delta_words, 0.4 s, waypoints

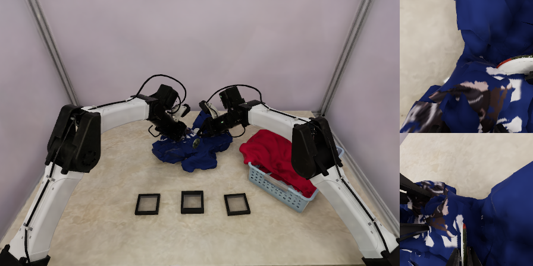R 2 584 698, -74 63 24, 60 46 65, 7. L -80 591 692, 35 85 40, 82 -6 -57, 38. Camera 648, 0 64 77, 100 0 0

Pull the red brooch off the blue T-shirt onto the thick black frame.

R right 18 up 22 away 2 tipnear 1 cw 1 tipright 1 close 7 L left 6 down 6 near 8 tipnear 3 tipleft 2 close 38
